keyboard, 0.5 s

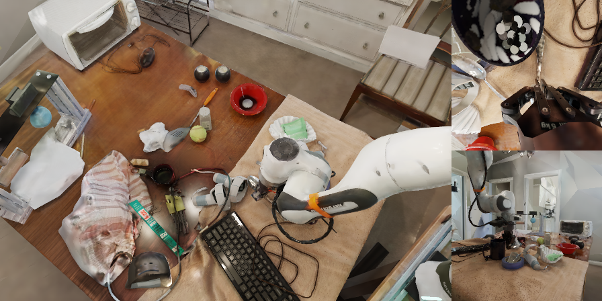R 135 1012 364, -2 100 3, -77 0 -64, 11. Camera 1046, 0 89 46, 100 0 0

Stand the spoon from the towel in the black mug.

> d18 r106 s9 i15 e6 j10 x11
